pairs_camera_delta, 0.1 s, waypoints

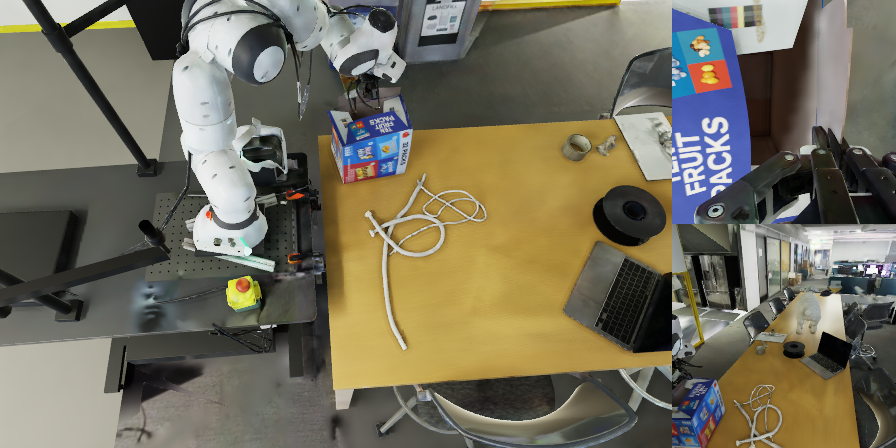R 98 -417 1375, -5 23 97, -24 -95 21, 7. Camera 1319, -1 -45 -89

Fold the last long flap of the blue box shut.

position x=-8 y=+4 z=+1 rotation rx=+1.1 ry=-1.5 rz=-0.7 grip=+36
